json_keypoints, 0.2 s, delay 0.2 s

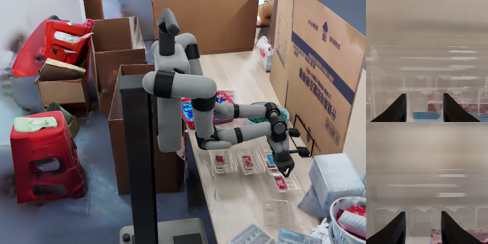R 508 -152 84, 24 -2 -97, -2 -100 2, 28. L 537 15 59, 24 -1 -97, -3 -100 0, 28. Base. Camera -135 -1434 1283, 13 82 -56, 99 -15 0
{"right": {"points": [479.6, -149.3, 200.3, 508.6, -127.7, 83.4, 507.8, -175.6, 84.2]}, "left": {"points": [508.0, 16.7, 175.7, 536.6, -8.7, 59.4, 538.1, 39.6, 59.3]}, "base": [0.0, 0.0, 0.000]}

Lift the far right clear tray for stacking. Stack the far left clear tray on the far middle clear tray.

{"right": {"points": [475.2, -148.3, 205.7, 504.4, -124.9, 89.4, 504.0, -171.1, 89.2]}, "left": {"points": [505.1, 3.7, 173.1, 533.7, -20.7, 56.9, 535.2, 25.5, 56.7]}}
